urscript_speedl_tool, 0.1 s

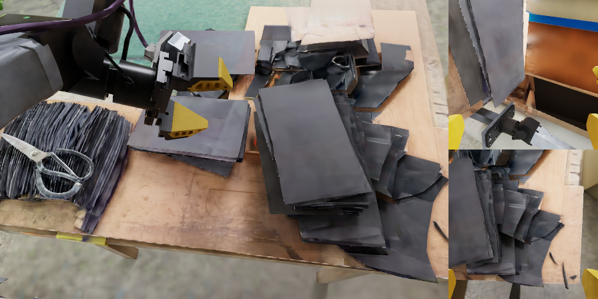R 285 251 181, 3 88 47, 100 2 -9, 93. L -34 342 259, 91 41 0, 41 -91 3, 92. Camera 568, -4 88 47, 100 5 0

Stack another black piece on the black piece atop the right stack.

speedl(in_tool([0.000, 0.000, 0.000, 0.00, 0.00, 0.00]), a=5) # right
rq_move(0) # right
speedl(in_tool([-0.001, -0.003, 0.002, -0.03, 0.02, 0.00]), a=5) # left
rq_move(0) # left
